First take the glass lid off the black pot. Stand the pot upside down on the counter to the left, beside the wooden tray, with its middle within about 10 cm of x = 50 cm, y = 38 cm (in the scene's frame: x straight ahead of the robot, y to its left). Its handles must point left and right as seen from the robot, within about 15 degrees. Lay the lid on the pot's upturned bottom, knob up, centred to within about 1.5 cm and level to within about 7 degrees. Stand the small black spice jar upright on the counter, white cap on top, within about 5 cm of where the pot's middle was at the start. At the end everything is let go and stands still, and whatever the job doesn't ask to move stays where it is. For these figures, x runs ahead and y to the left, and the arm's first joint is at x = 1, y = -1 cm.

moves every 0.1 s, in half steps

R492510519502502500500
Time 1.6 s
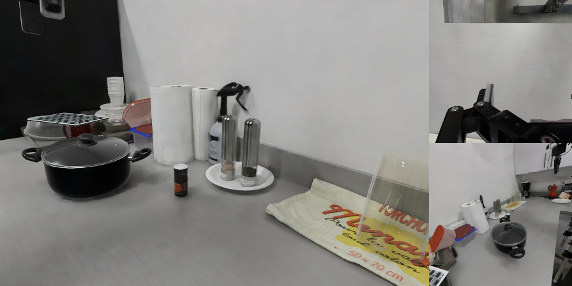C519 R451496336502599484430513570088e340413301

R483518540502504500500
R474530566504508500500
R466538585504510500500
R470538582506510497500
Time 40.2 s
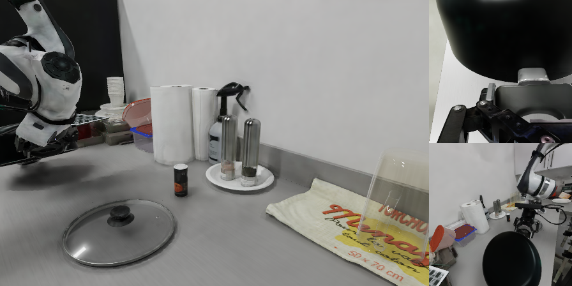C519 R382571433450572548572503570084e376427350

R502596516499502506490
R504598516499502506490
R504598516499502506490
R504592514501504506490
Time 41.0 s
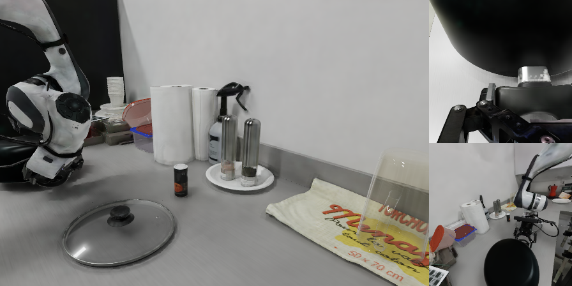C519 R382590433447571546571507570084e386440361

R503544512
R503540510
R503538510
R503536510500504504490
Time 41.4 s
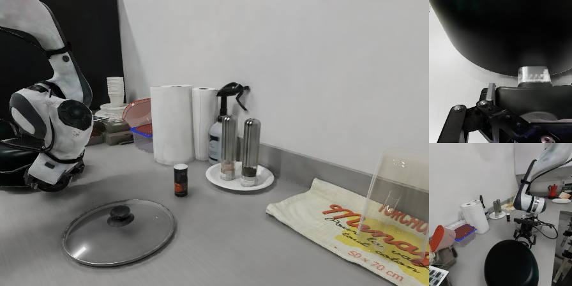C519 R382594434447571546571507570084e387443363

R503536510500504504490
R503532508
R503526508
R503522506
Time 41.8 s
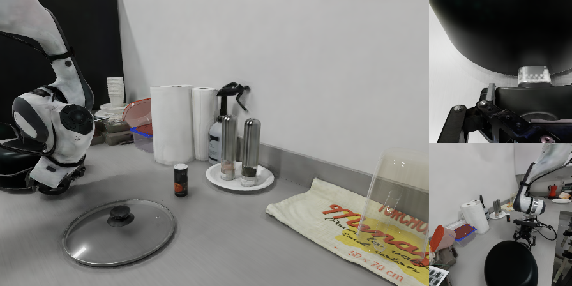C519 R382597434447571546571508570084e388445364

R503518506
R503516506
R503514506
R502514504
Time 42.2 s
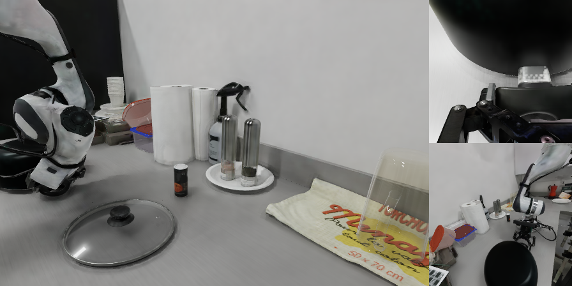C519 R382598434447571546571508570084e389446365

R502510504
R504506503
R504500503
hold
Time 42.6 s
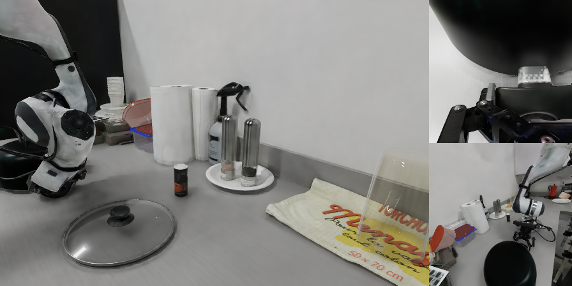C519 R383599435447571547572508569084e390447365

hold
hold
hold
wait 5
R498498498500500500514
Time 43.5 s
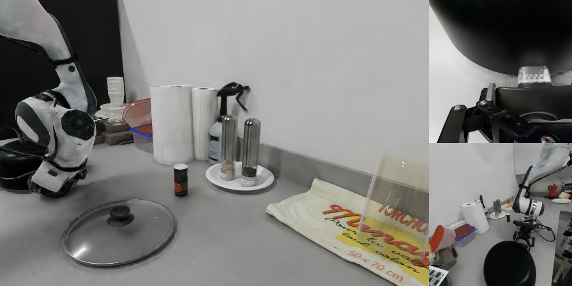C519 R383599435447571547572508569084e390447365

hold
hold
R498498496
R508484485
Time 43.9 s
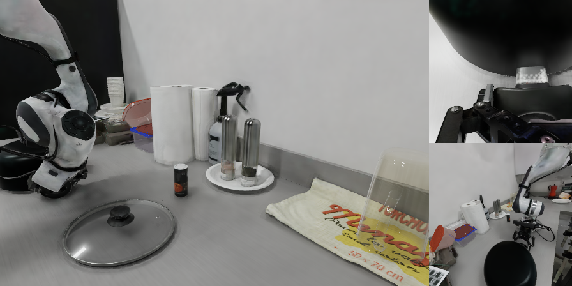C519 R383599435447570548573508568088e390447365

R519470475
R535448459498496496500
R547430442495492493500
R561420426488484481500
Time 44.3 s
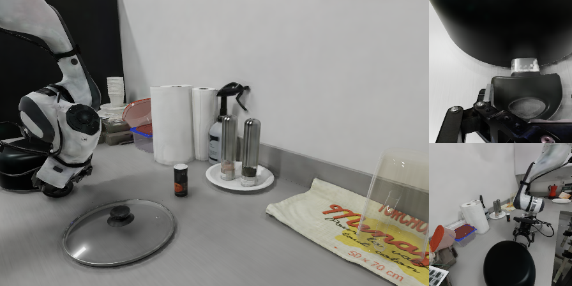C519 R390594432449571548572506569088e389443361

R568414417483476474500
R564424417480474470500
R561436422480474468500
R546454432480478470500
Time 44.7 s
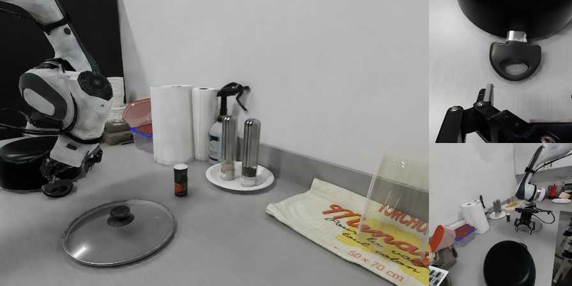C519 R402583423453580538564501576088e385434354

R548466434480478470500
R554472435480476466500
R551478441480478468500
R557478441482478468500
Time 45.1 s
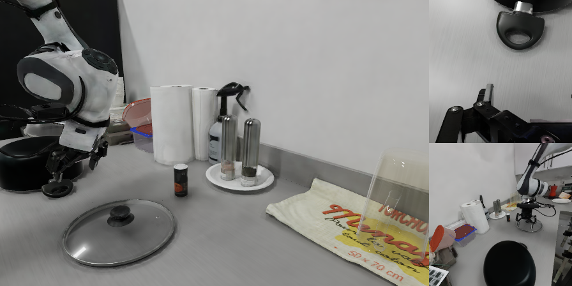C519 R411579415461588528556499583088e381429351

R563478440482478466500
R560480444484480470500
R563482442484478468500
R567486441484478466500
